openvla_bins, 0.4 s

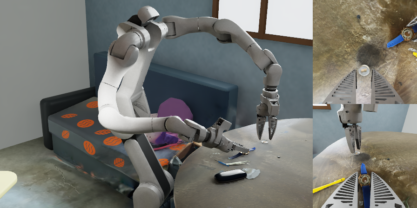R 397 204 1844, 79 29 55, 47 30 -83, 34. L 528 159 1958, -1 94 34, -100 0 -5, 43. Camera 819, 0 -95 -33

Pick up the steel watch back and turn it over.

128 128 128 128 128 128 75 129 134 129 128 128 128 95
